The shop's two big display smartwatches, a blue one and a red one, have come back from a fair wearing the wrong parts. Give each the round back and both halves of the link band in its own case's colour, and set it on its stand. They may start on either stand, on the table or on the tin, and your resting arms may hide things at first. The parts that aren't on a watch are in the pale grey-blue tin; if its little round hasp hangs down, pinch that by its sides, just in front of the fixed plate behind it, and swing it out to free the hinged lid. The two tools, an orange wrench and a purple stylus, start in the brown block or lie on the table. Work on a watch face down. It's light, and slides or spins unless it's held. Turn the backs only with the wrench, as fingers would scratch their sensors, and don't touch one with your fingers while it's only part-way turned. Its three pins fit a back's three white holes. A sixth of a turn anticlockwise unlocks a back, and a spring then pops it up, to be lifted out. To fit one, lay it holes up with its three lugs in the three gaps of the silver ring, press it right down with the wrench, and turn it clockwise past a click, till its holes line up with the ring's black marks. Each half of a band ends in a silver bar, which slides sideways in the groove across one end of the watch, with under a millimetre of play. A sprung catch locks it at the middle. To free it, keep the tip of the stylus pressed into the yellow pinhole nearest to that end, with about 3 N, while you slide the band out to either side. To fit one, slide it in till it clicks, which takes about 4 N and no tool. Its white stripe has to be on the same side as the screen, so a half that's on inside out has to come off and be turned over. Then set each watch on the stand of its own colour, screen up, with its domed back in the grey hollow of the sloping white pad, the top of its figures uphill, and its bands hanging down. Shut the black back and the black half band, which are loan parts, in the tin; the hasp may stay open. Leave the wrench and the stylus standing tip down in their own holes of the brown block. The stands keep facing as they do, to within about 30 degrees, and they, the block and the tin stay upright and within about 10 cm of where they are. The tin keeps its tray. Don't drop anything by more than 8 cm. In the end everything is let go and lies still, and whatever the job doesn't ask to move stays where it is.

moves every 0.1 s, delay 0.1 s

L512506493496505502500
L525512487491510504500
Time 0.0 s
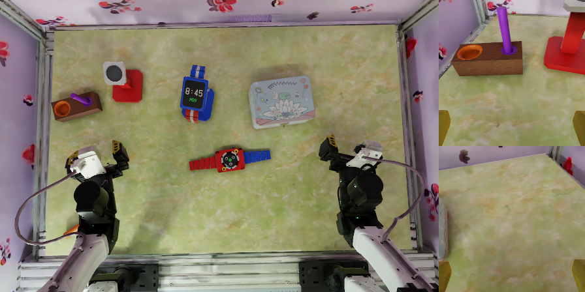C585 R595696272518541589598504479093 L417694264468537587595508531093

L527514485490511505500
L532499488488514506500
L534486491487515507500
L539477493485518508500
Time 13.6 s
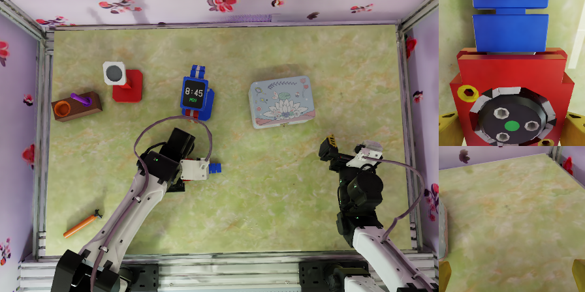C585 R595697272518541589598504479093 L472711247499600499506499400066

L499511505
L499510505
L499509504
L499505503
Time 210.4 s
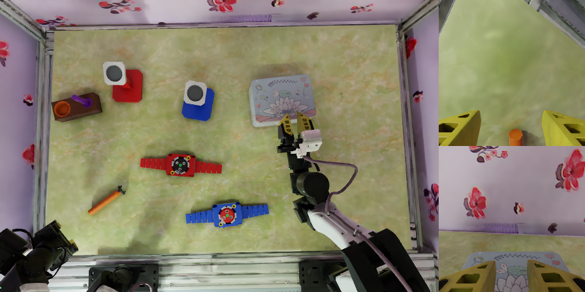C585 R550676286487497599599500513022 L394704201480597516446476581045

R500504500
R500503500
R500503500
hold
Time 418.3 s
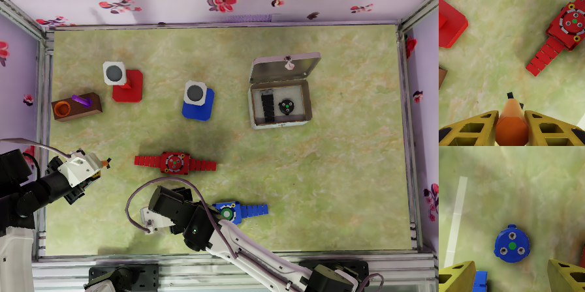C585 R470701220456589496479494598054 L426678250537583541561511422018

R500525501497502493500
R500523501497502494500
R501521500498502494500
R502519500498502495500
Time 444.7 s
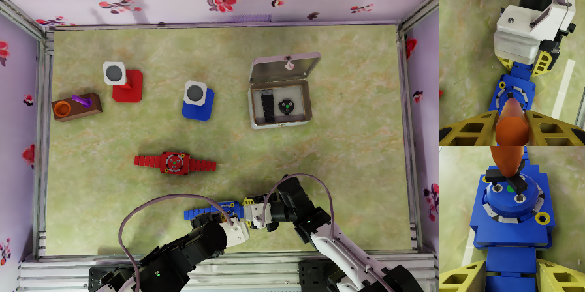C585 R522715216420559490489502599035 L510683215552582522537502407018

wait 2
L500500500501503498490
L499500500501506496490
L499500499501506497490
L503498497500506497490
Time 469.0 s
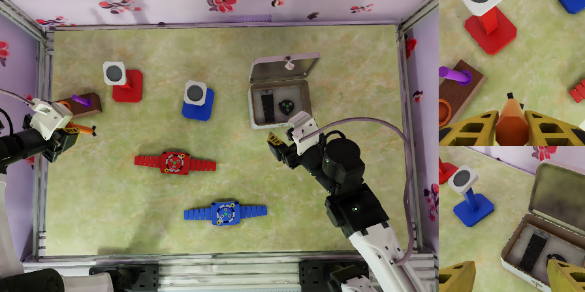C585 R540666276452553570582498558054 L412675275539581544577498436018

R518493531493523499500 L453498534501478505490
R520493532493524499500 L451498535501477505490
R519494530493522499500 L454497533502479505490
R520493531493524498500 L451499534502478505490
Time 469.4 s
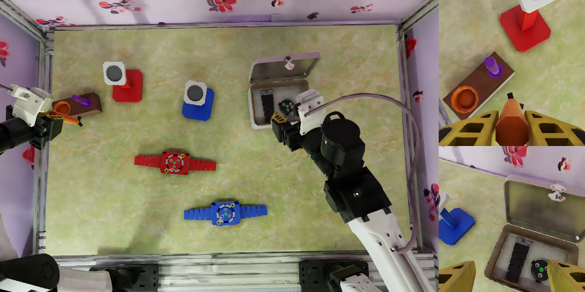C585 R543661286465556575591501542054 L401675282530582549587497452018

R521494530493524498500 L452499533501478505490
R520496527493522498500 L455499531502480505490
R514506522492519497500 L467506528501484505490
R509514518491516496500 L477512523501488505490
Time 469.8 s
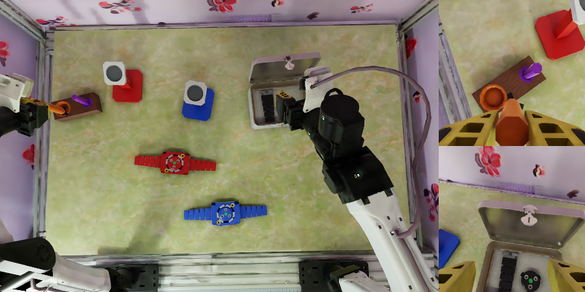C585 R546655296477558578597503526054 L391676289522582552594496467018

R505518515491513495500 L482512523502492506490
R504519512492510496500 L484507520503494507490
R506517510494508496500 L486503517504495507490
R507514509496507496500 L488500515504496507490
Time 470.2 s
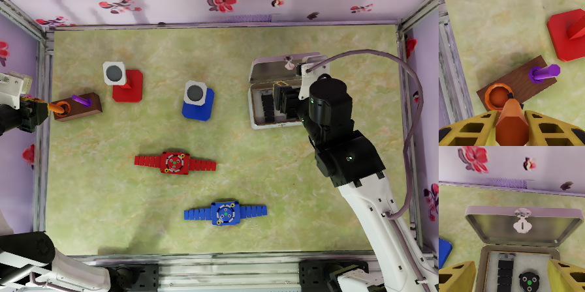C585 R545658300485564575598503518054 L389679290519583552596495473018

R507513510498506497500 L489501513504497506490
R507512510498506497500 L490502511503497506490
R507512512499505497500 L491502510503497506490
R507511513499505497500 L491501510503497506490
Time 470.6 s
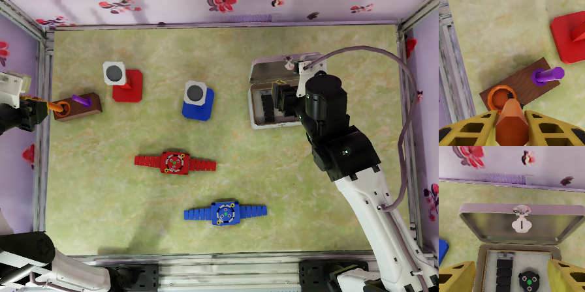C585 R545661302486566574599503517054 L388680291518583552596496473018

R507508511500505497500 L491499510503497506490
R506505509500505497500 L491497511503497506490
R507502508501505497500 L491496511504497506490
R507502508501505497500 L492496510503498506490
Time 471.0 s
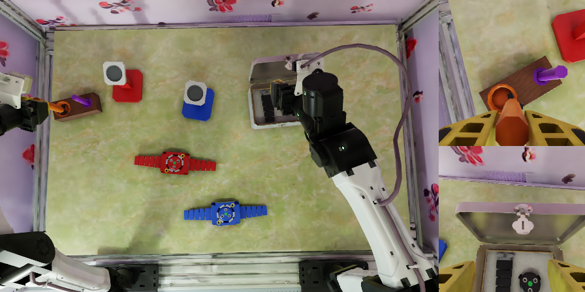C585 R545663303486567573599502516054 L387681291517583553597496474018

R507503507500505497500 L495497508503499504490
R507503507500505497500 L497498505
R506504506500504498500 L498498503
R505505502499503498500
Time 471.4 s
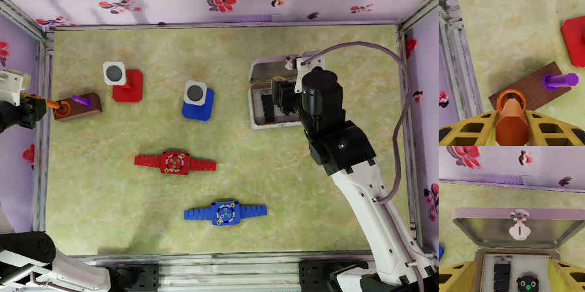C585 R546663304489566574599501514054 L386680293513583555597501475018

R503503501
R502501500
hold
hold
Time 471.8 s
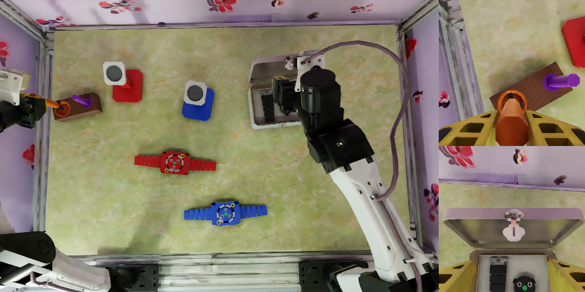C585 R547663305491567574599499512054 L386680293513583555597501476018

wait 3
L500504500499500499490
L500507501
L500510501498500499490
L500513502497500499490
L499514502497500498490
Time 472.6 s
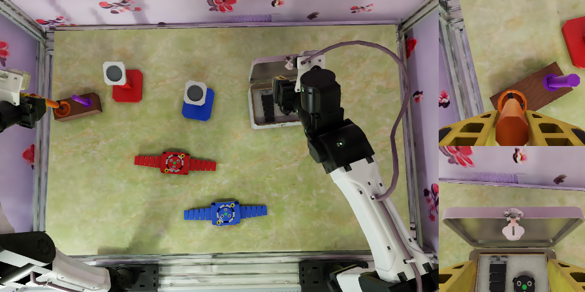C585 R547663304492567574599499512054 L386680293513583555597501476018

L499514502497500498490
L500512501497500499490
L500511500
L500511500
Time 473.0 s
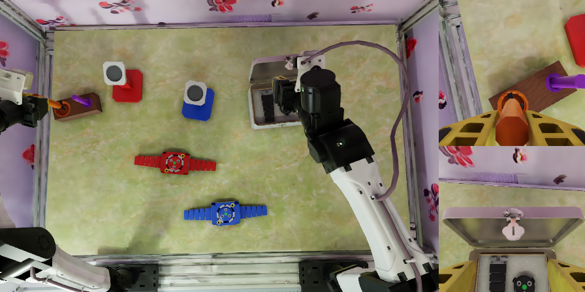C585 R547663304492567574599499512054 L385683294513583553597500476018

L500512500497500499490
L500512500497500499490
L500511500
L500508500
L500505500
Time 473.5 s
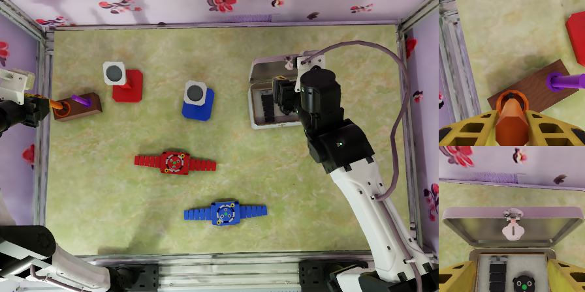C585 R547663304492567574599499512054 L385685294514584552597499476018

L501505499
L501504498
L501504498
L501504498
L501504498
L501504498
L501503498
L501504498
L501503498
L501503498
L501503498499500499528
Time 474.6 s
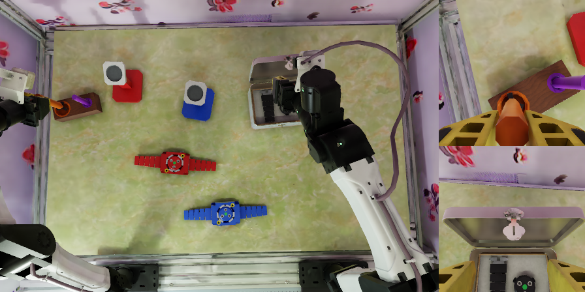C585 R547664304491567574599499512054 L385685294514584552597499476018

L501503498499500499528
L501503498499500499520
hold
L500497499
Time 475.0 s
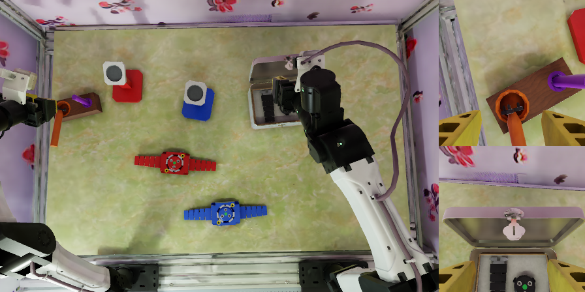C585 R547664304491567574599499512054 L385687294514585551597498476044

L501497500
R500503504500500500495 L500497500
R500506508500500500495 L500497500
R500510512499501500495 L497490497502499500500
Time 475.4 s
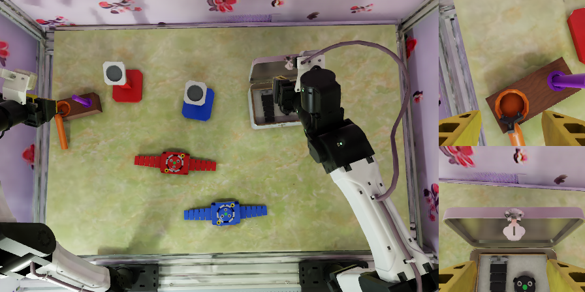C585 R547663305491567574599500512051 L385687294514585551597498476045

R500514514499501500495 L494484494503498501500
R500515514498501500495 L494478492504498502500
R500513513499501500495 L496472491505498502500
R499508510 L496471492505498502500
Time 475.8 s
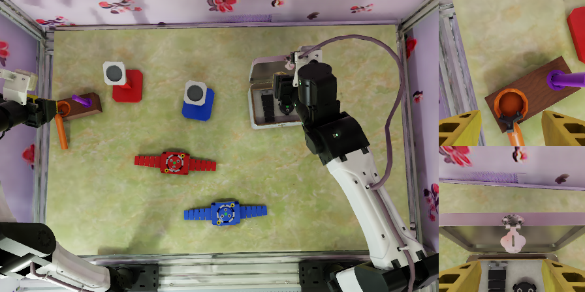C585 R546667308492568573599499512044 L386687293515585550597498476045

R500507507 L495467493506498503500
R500506507 L495468492506498503500
R500506507500500500500 L495470492505498502500
R499505507 L495473492505498502500
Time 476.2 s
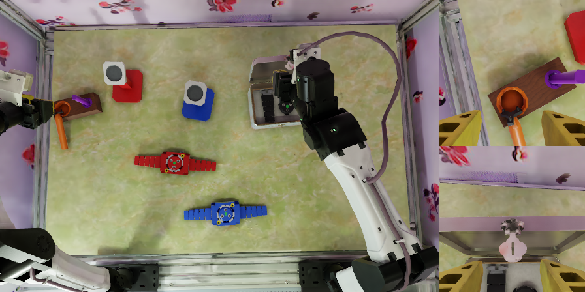C585 R546668310492568573599499511042 L385683293513584553597500476045

R499506508 L495477493504498502500
R499507508 L496479494504499502500
R500509508499501500500 L497481494504499501500
R500510508 L497482495504499501500
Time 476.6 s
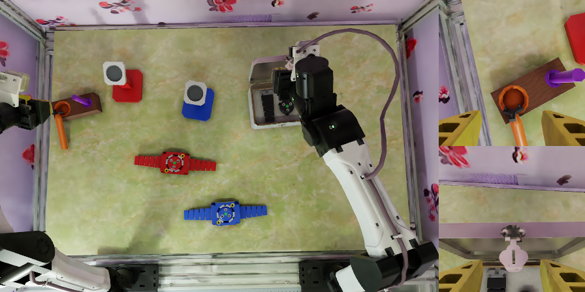C585 R546669312492568573599500511042 L385681292512584554597501477045

R500508506 L497482495504499501500
R501507503 L498481495504499501500
R501506502499500499495 L498482497504499502500
R501505502499500499495 L499487499503500501500
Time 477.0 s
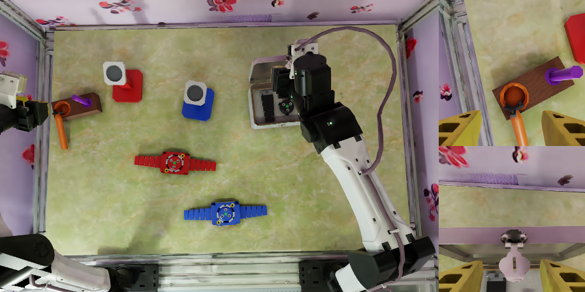C585 R546670313492568572599500511041 L384678291511583555597502478045

R501505502499500499495 L500496501
R501504501499500499495 L500503501
R501503500500500500495 L500504502
R500501499500500500495 L500504501
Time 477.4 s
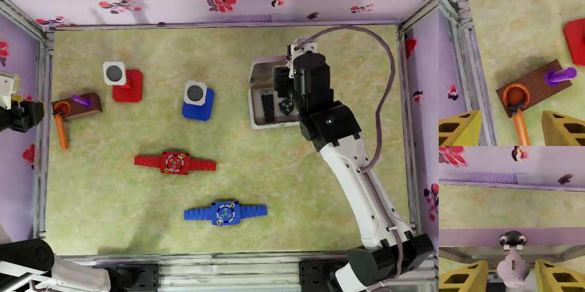C585 R546671314493569572599499511034 L384675290510582557597503478045

R500500499500500500495 L500504501
R500500499500500500495 L500504502
R500500499500500500495 L500504502
R500500499500500500495 L500504502
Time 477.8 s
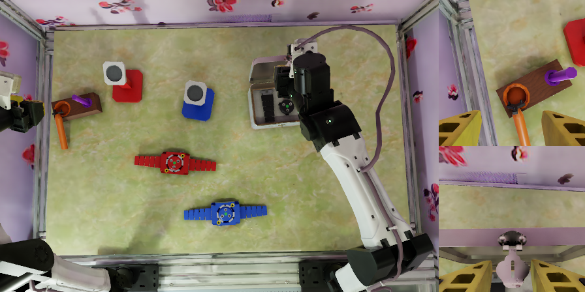C585 R546671314493569572599499511027 L384675290510582557598503478045

R500501499500500500495 L500504501
R500500499500500500495 L500504501
R500500499500500500495 L500504501
R499500499500500500495 L500504501
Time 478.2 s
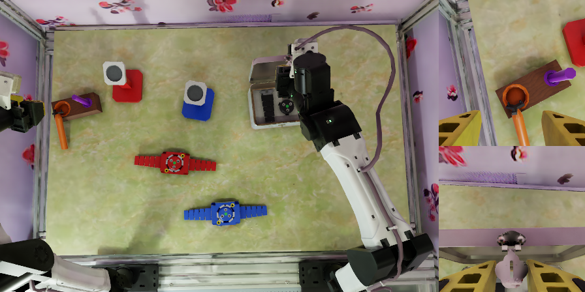C585 R546671314493569572599499511020 L384675290511582557597503478045

R499500499500500500495 L500504501
R499500499500500500495 L500504501
R499500499500500500508 L499504501
L500503501
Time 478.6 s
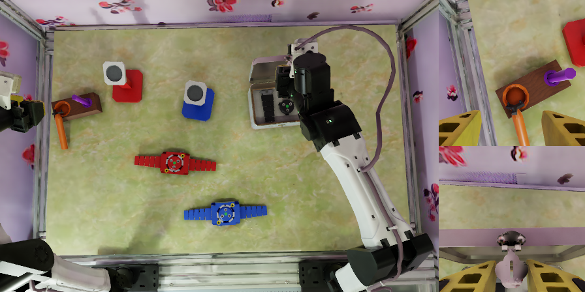C585 R546671314493569572599499511020 L384675290511582557597503478045

L500503501
hold
hold
hold
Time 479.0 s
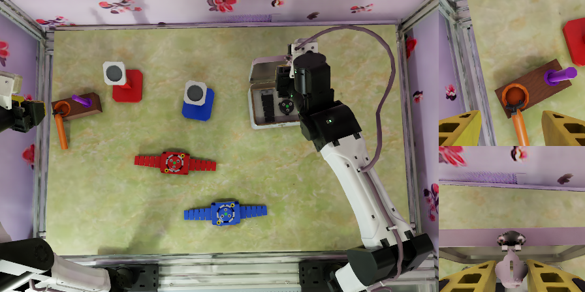C585 R546671314493569572599499511020 L384676290511582556597502478045

hold
R499500490 L495511492497495501500
R498499481 L490522482494490501500
R499499479 L489520480494490501500
R499501475 L487512476496488504500
R499503474 L486502475499487507500
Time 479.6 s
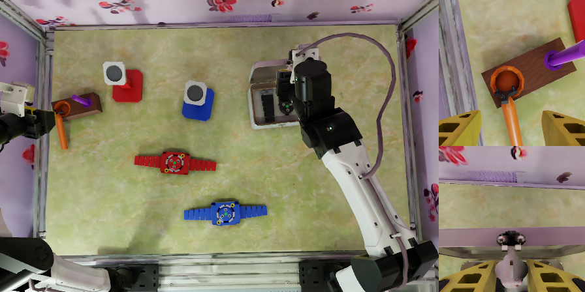C585 R547671311492568573599500511020 L385688285513586549598496482045

R500504472 L489501471499486508500
R500507469 L490500473499486509500
R500509470 L488502476500486509500
R499509475 L487498482501487509500
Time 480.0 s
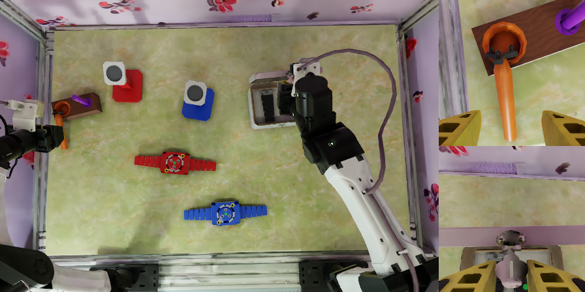C585 R547672303493568573599500511020 L385698275508590543600495493045

R499512474 L490501491502490508500
R499515473 L493502500503493508500
R499521470 L495496500504496508500
R499523472 L497490498504497508500
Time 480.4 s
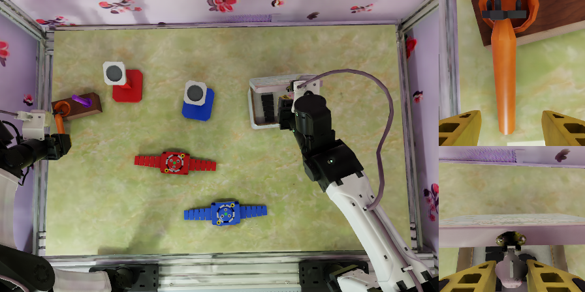C585 R548676294493568573599499510020 L386706270504591541600496500045

R499524476 L496484499504497507500
R500521480 L495479502505498507500
R499514487505500501500 L494475505505498507500
R499507492508500502500 L494477504504498507500
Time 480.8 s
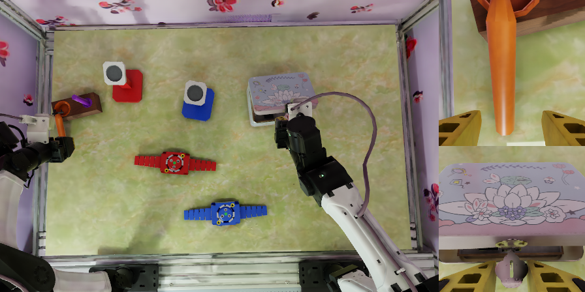C585 R549690284494574567599498511020 L386708269502591541600497501045

R498504496509501502500 L495478503503498506500
R497504498509501502500 L496479502503498506500
R496496502508501502500 L497481502503498505500
R497497503507501501500 L498488501502499503500
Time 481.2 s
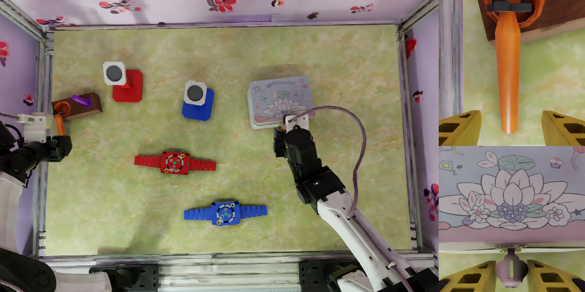C585 R550699279493573568599498512020 L385704269499590543600501502045

R498499502506501501500 L498497499
R498499502506501501500 L499503499
R498501502505500501500 L500504499
R498502503504500501500 L500504499
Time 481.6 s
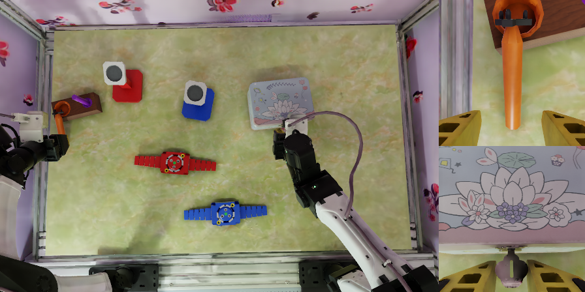C585 R550701279493571570599498512020 L384702270496589545600503502045

R498505503503500501500 L500504499
R498506503 L500503499
R498508502 L500503499
R498510502 L500503499
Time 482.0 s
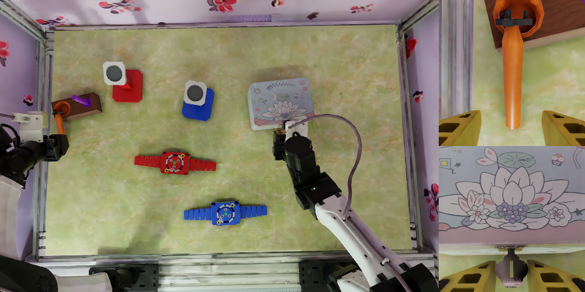C585 R550702279492569572599499512020 L384702270496589545600503503045

R498511502 L501503499
R498512501 L501503499
R499510501 L501503499
R498507501 L500503500
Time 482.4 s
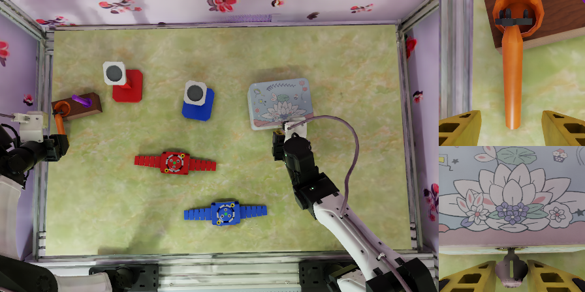C585 R550704278492569572599499512020 L384702270496589545600503503045

R498506501 L501503500
R498506501 L501503500
R499506501 L501502500
R499506501 L501502500
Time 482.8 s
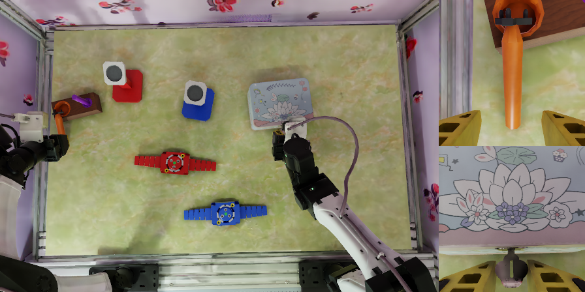C585 R550704279492569572599500512020 L384702270496589545600503503045

R499506500 L501502500
R499506499 L500502500
R499506498 L500502500
R500506497
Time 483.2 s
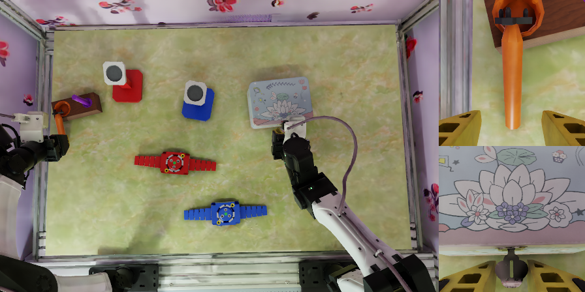C585 R550704280492567574599500511020 L385702270496589544600503503045

R500505497
R500505496
R500505496
R500505496
R501504496498500499504
R501502495
R501502496498500499525
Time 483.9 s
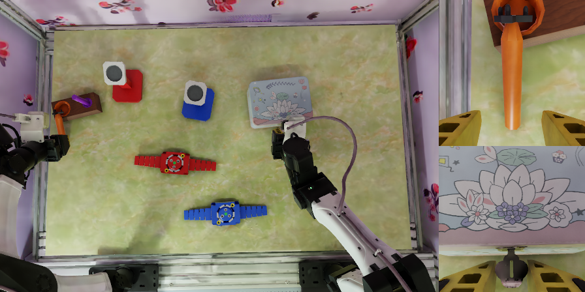C585 R550704280492567574599500511020 L385702270496590544600503503045

R500501497498500499525
R500498499499500500515 L500504503499500500500
R500488505503501501500 L500509506499500499500
R499475501507500503500 L499514508498500499500
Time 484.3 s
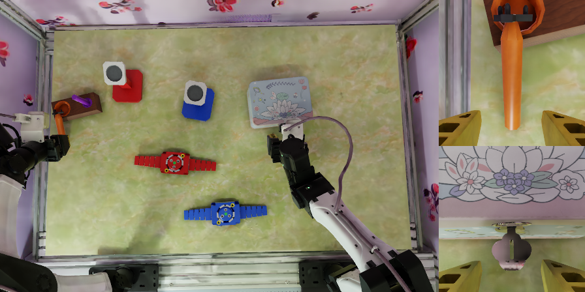C585 R550709276494573569599497512044 L385703269497590543600502503045

R499467496510500505500 L498512511
R499465496511500505500 L497503513
R498456498513500506500 L496497514503500501500
R497452503515500507500 L495495515504500501500
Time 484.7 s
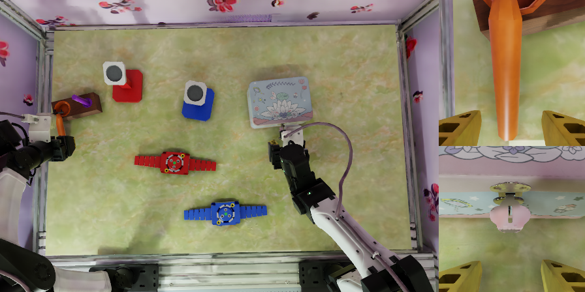C585 R551710271494574567599496513044 L385710269500592539600499502045

R498454502514500507500 L495495515503500501500
R499458502514500507500 L497497513503500501500
R498461505513500506500 L498496512503500501500
R497463508512500506500 L498497511
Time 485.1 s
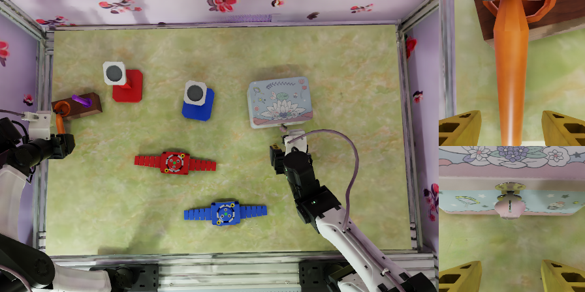C585 R552706268492572569599497514044 L384711270500592539600499502045

R495464512512500506500 L498499513503500501500
R496465512512501506500 L498498513
R496465512512501506500 L498498514502500501500
R496465512512501506500 L498497514
